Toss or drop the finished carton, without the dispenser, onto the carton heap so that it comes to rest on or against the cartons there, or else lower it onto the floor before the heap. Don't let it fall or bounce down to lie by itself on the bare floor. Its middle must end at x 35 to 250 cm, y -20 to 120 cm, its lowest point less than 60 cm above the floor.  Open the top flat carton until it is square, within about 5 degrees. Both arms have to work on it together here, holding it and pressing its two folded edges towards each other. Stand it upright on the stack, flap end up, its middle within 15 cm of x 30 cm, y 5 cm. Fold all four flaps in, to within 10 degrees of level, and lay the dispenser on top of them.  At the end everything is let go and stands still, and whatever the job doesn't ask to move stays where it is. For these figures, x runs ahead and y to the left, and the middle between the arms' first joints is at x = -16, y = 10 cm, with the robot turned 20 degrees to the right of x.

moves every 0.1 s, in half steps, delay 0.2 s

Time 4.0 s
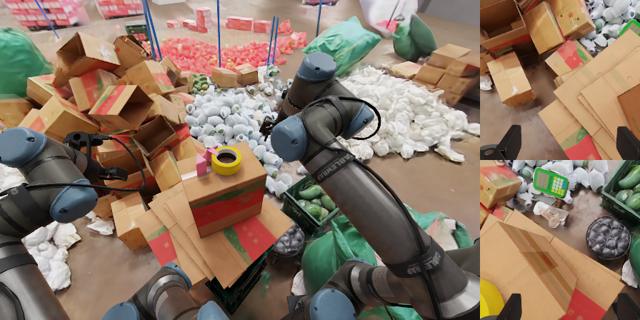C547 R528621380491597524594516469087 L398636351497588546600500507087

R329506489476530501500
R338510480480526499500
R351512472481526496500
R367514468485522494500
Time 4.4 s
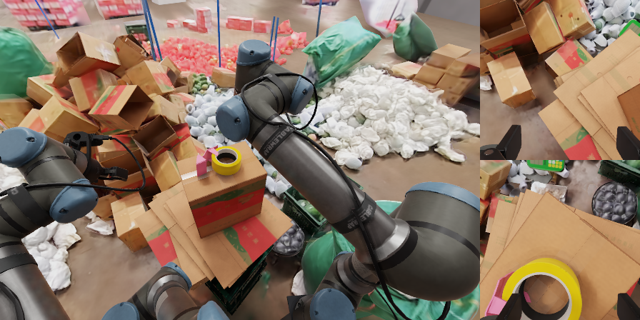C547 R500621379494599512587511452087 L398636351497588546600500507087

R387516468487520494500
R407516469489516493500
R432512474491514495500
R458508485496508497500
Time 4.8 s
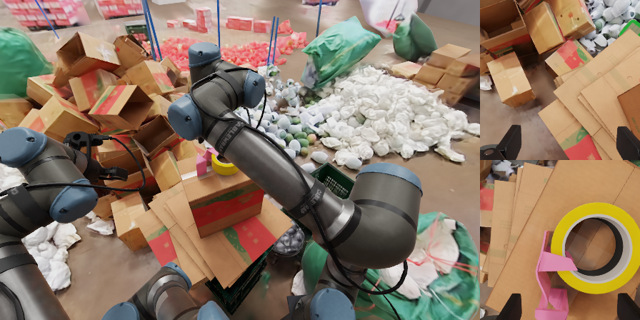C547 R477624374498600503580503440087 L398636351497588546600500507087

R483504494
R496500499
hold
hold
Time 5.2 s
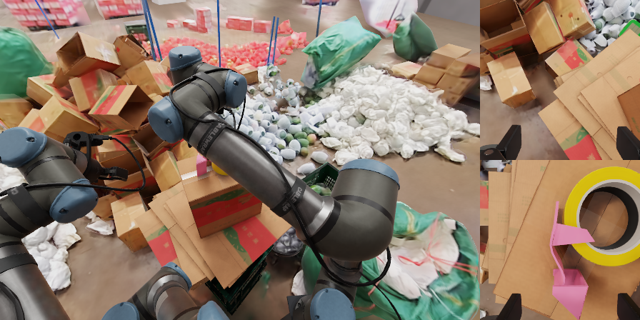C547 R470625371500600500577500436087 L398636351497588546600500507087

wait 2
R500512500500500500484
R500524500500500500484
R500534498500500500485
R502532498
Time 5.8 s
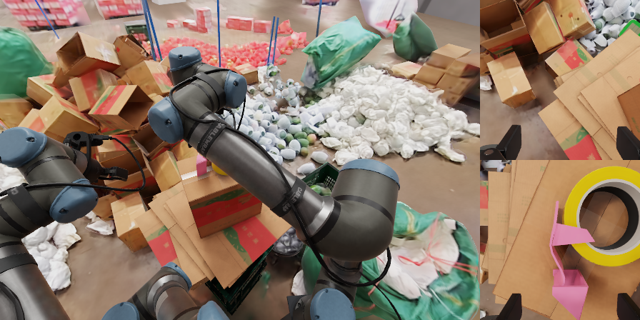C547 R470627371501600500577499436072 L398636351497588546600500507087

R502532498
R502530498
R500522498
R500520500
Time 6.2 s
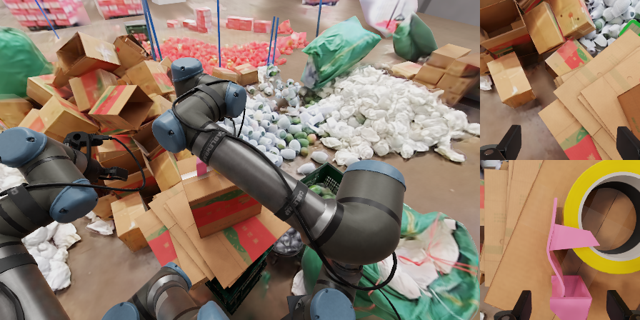C547 R470633371501600500577500436072 L398636351497588546600500507087

R500520500
R502522500
R502518500
R502514500
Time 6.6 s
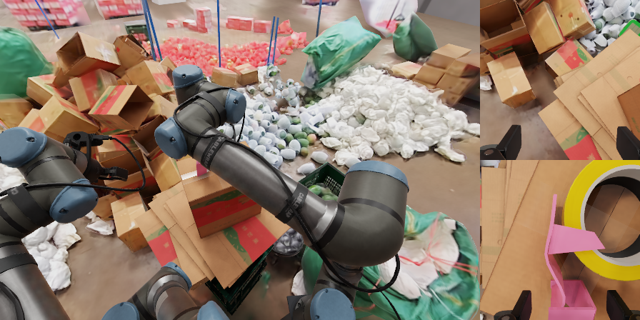C547 R470636370501600500577500436072 L398636351497588546600500507087

R500514500
R500508500500502500460
R500504500500502500460
R502500500500502502460
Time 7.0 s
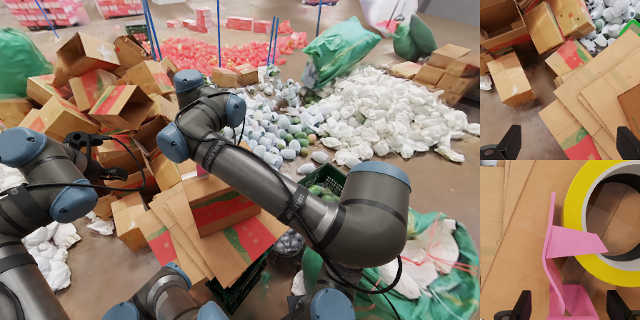C547 R470639370501600500577500436071 L398636351497588546600500507087

R502500500500500502460
R500500500500500500461
R500500500498500500461
R500500500500500500461
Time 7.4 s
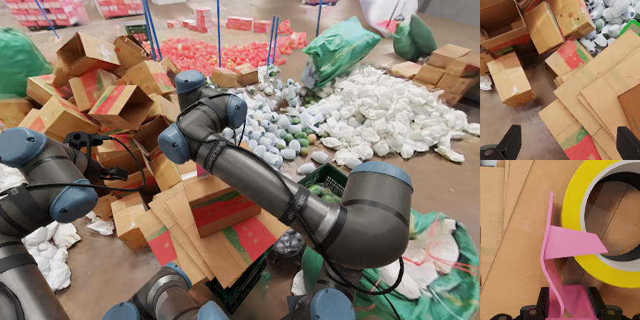C547 R470639370500600500576500435039 L398636351497588546600500507087

hold
hold
hold
hold
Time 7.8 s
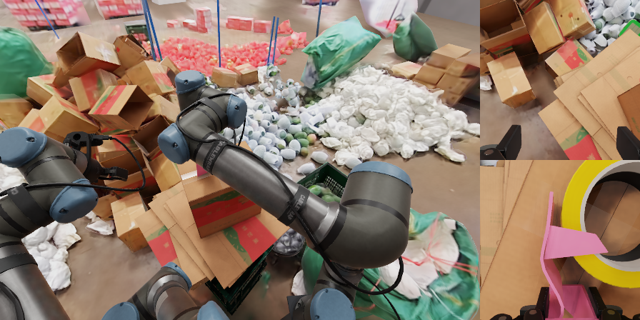C547 R470639370500600500576500436040 L398636351497588546600500507087

R500488500
R500476500
R500466502
R498468502
R498478502
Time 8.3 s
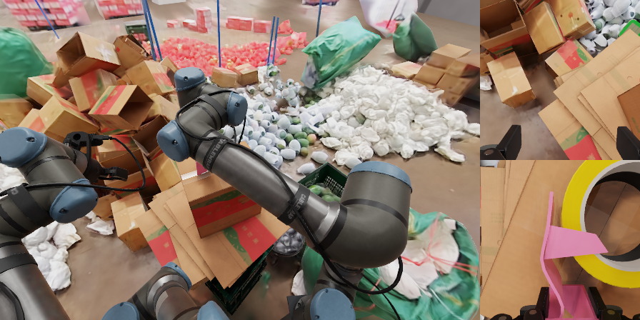C547 R470636370500600500576500435040 L398636351497588546600500507087

R498490500
hold
hold
hold
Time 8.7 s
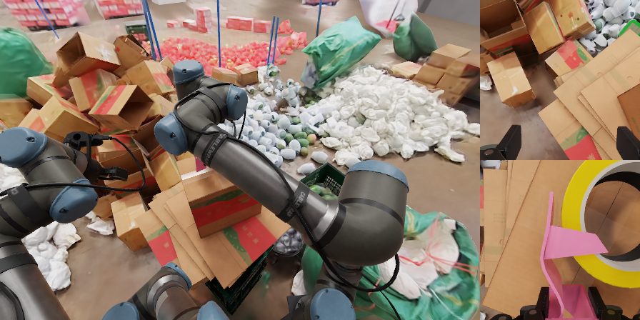C547 R470633370500600500576500435040 L398636351497588546600500507087

R503498492
R510490470504502501490
R525482440511506505490
R542476414515512508490
R558480398518514512490
R569490393520516516490
R578502396521516520490
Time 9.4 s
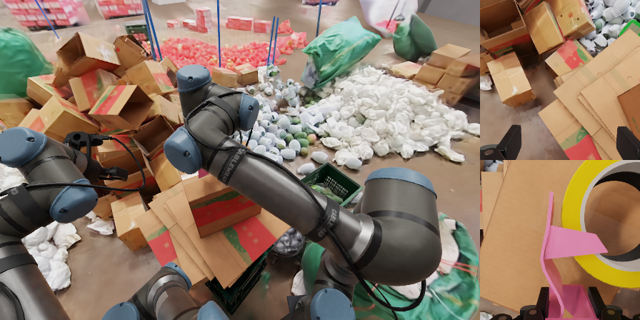C547 R475630359497600507573507432040 L398636351497588546600500507087

R579514405517516522490
R577528420513516521490
R565534437510514519490
R551532457508512515490
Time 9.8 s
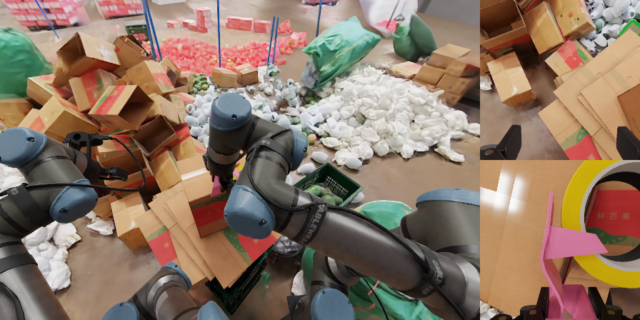C547 R491632339485597520563525426040 L398636351497588546600500507087

R531522476505506511490
R515510490503502506490
R504504498
hold
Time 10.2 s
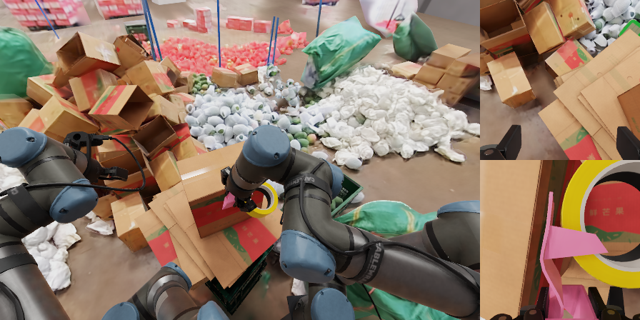C547 R497636333479595524557532424040 L398636351497588546600500507087

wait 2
R496506502
R489524505502502502490
R479552509506506503490
R471582512509510505490
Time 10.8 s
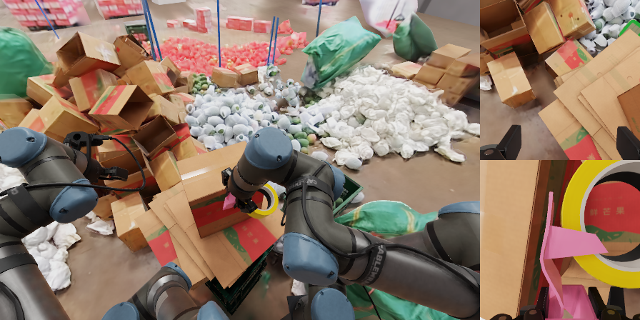C547 R497637333478594525557533424040 L398636351497588546600500507087

R468602514511510509490
R469616514511512511490
R475628511514512512490
R485632510514514512490
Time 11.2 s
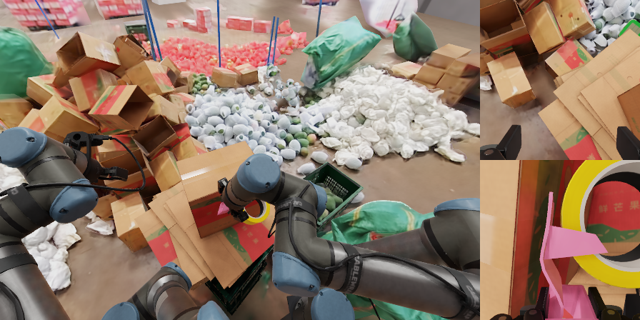C547 R492652335476592531551539423040 L398636351497588546600500507087

R497632508514514512490
R509624507512514515490
R517616504510512515490
R525600505510510513490
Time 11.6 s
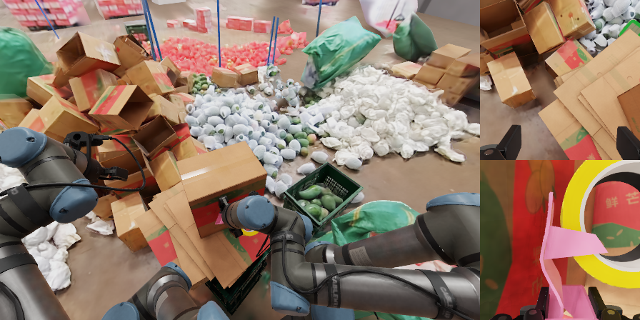C547 R490679337472586542539551423040 L398636351497588546600500507087

R525582505507508511490
R523560503505508509490
R516536502503504506490
R508516501
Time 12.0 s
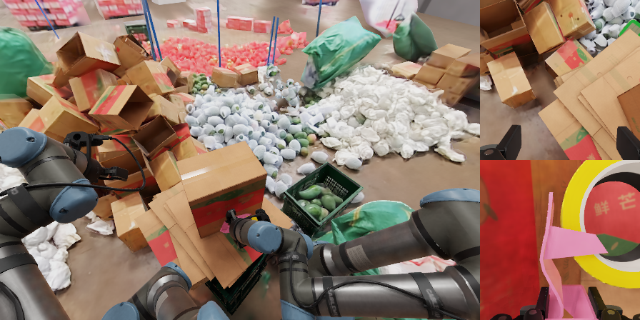C547 R494694338468582548531557424040 L398636351497588546600500507087

R502504500
hold
hold
hold
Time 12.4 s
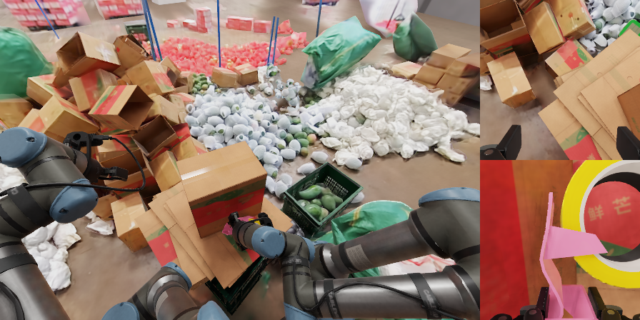C547 R495697338467581549530558424039 L398636351497588546600500507087

hold
R500500502
R495498509498496498490
R488496516495492495490
R477494527493486495490
R470492536493484495490
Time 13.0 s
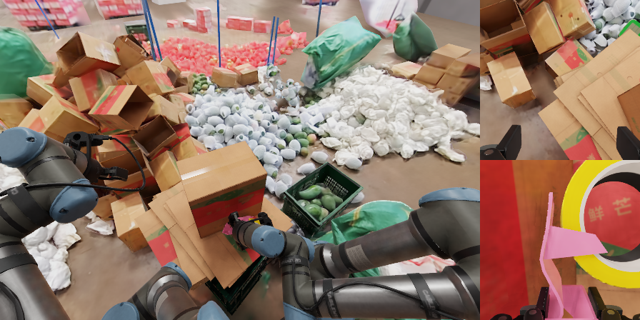C547 R495697339467582547532557424039 L398636351497588546600500507087

R466494551491478495490
R462492565494476497490
R464494579496472500490
R467496591499472504490
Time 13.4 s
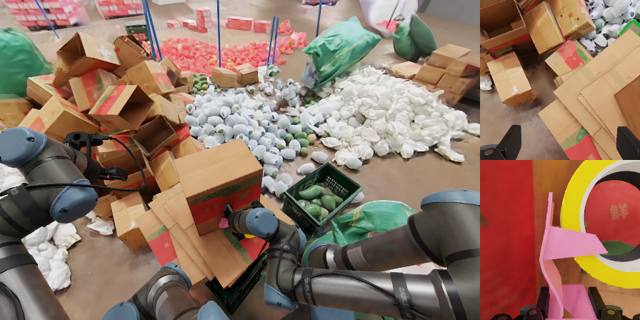C547 R489696348465585539544551426040 L398636351497588546600500507087

R474496598501472506490
R480498601505474507490
R488498598507478507490
R495500587507480507490
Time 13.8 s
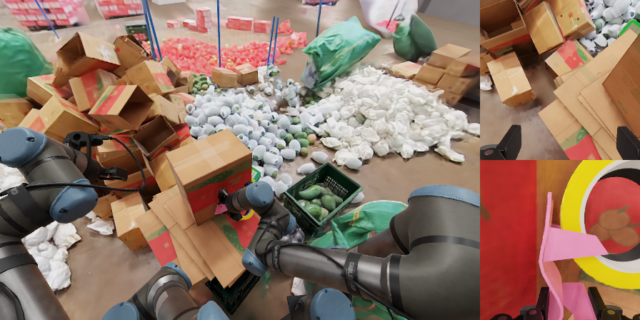C547 R485696362457584533553553434040 L398636351497588546600500507087

R501500570507486505490
R501500544505490505490
R500498520
R499498506
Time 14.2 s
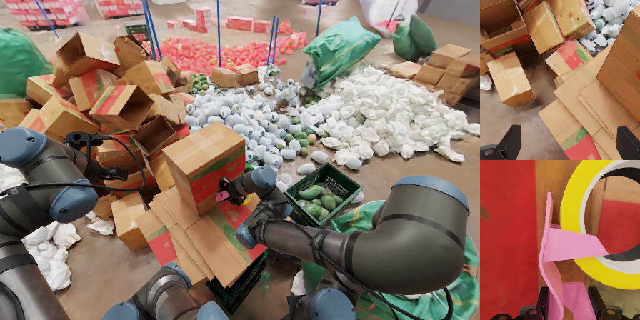C547 R484696377451581531558557442039 L398636351497588546600500507087

hold
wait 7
R487496510
R458490535
R418484569500498498490
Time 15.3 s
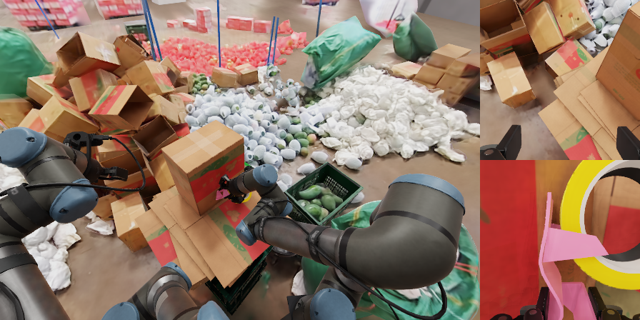C547 R484696379449581531558558443039 L398636351497588546600500507087

R383484599500496498490
R362488620500494500490
R357498627500494500490
R362508624
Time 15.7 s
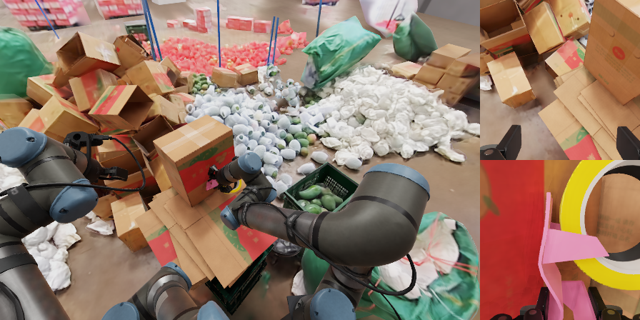C547 R468693392449581530559558445040 L398636351497588546600500507087

R378516608500496498490
R406520584
R442516554
R477510523
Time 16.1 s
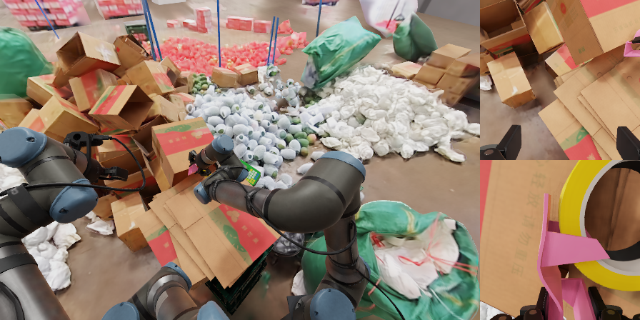C547 R444694414448580529561558446040 L398636351497588546600500507087

R495504505
hold
hold
hold
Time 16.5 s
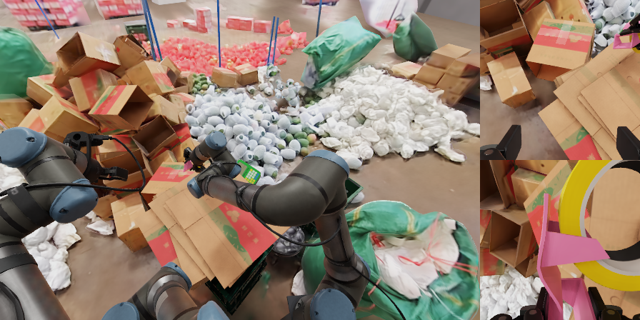C547 R438695419448581529561558447040 L398636351497588546600500507087

hold
hold
hold
hold
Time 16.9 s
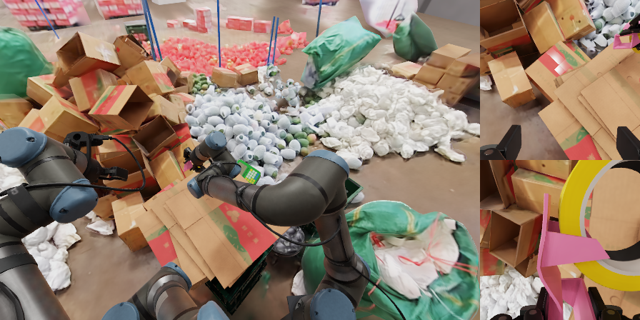C547 R438695419448581528561558447040 L398636351497588546600500507087

hold
hold
hold
hold
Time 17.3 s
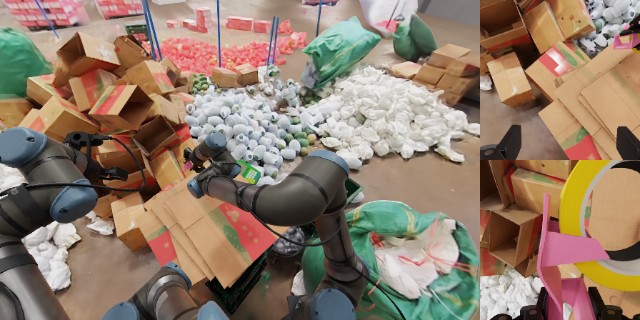C547 R438695419448581528561558447040 L398636351497588546600500507087

R505496493
R521488475496500499490
R546476446491502495490
R574464416485504492490
R599460389482508488490
R622462366480510486490
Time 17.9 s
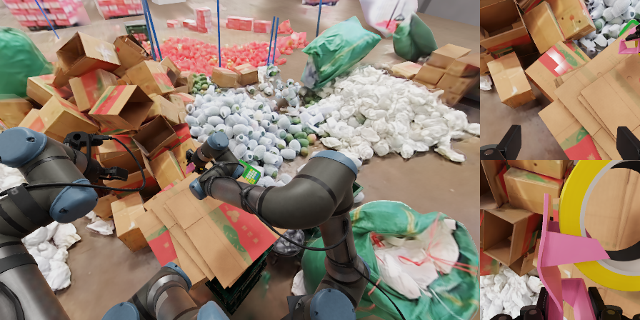C547 R444694413450583525562554444040 L398636351497588546600500507087

R644470345478510485490
R664484330478510483490
R677500321477512481490
R687520317477514479490
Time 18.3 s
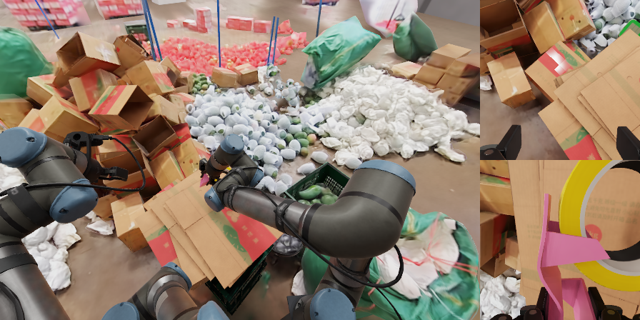C547 R467688387460590516563540434040 L398636351497588546600500507087

R692538323477514479490
R689554331479512478490
R678568343481512478490
R660574361483510480490
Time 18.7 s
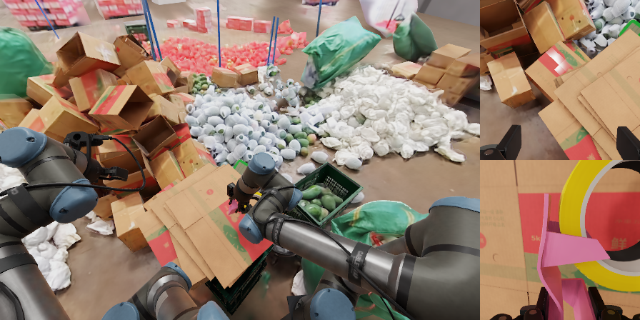C547 R502693354474596505562520424040 L398636351497588546600500507087

R640574382486510484490
R615566407488508487490
R586554431491506489490
R551534459495504493490
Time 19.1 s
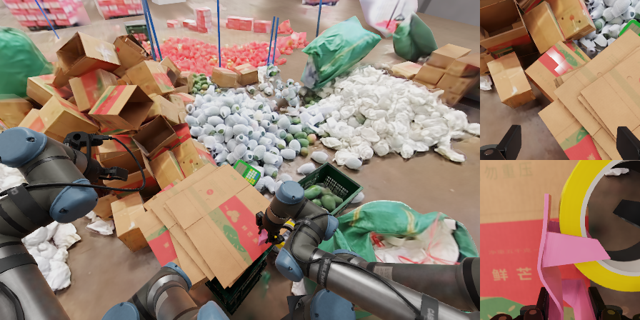C547 R531707329486599496558505419040 L398636351497588546600500507087

R520514483
R504502498
hold
hold
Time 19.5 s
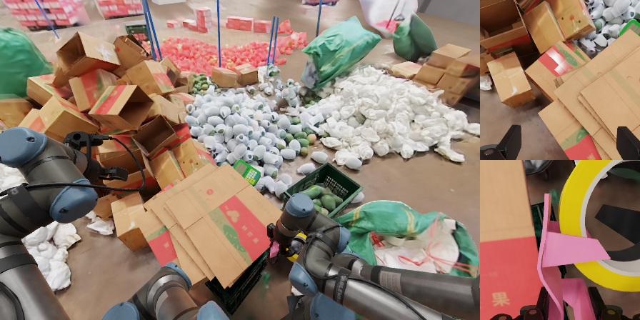C547 R540713322491599493556499417039 L398636351497588546600500507087

hold
R498510500
R498522500
R500530500
R497520504
R493508511
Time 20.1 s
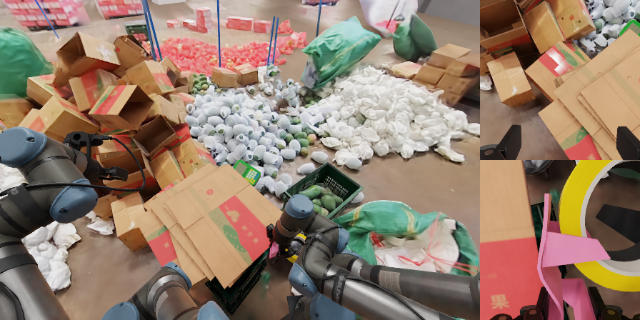C547 R539716322490599493556500417039 L398636351497588546600500507087

R492502513
R492498515
R492498513
R490498515
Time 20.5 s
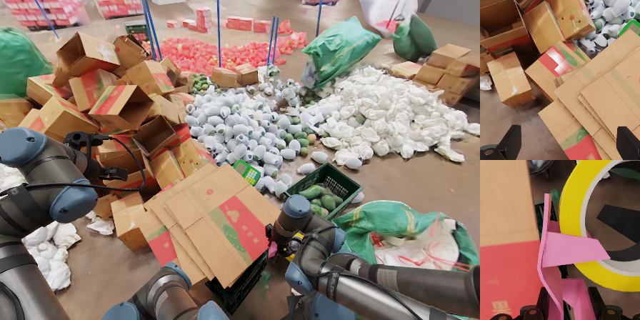C547 R538717324491599493556500417039 L398636351497588546600500507087

R489498522500496502490
R487498528500494502490
R488498532500492502490
R488498532500494500490
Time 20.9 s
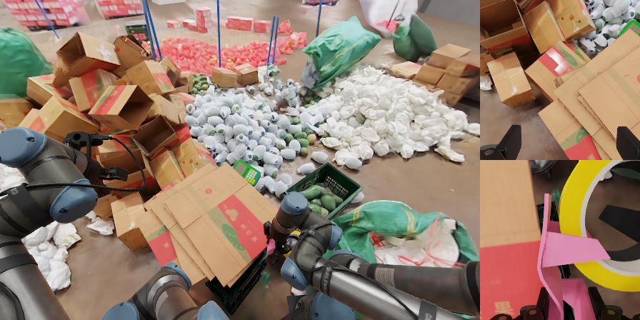C547 R537717327490599493557500418039 L398636351497588546600500507087

R488498534500494500490
R488498534500494500490
R491498527500494502490
R491498525500494502490
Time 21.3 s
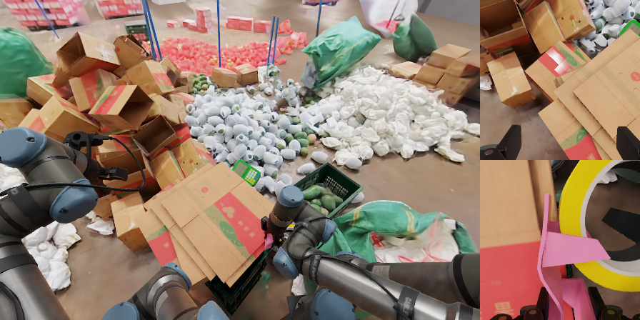C547 R535717333491599492561499421039 L398636351497588546600500507087

R487498528500494500490
R484498532
R486498532502494500490
R488498532502494502490
